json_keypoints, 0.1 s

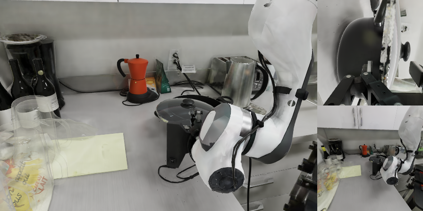R 559 96 126, 66 -72 -22, 15 -15 98, 60. Camera 256 654 515, 56 -69 -46, -77 -64 2
{"arm": {"points": [479.8, 182.4, 152.3, 553.1, 102.5, 87.2, 565.4, 90.2, 165.4]}}

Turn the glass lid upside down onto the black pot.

{"arm": {"points": [482.2, 180.4, 149.5, 554.9, 102.2, 81.7, 568.0, 88.0, 159.2]}}
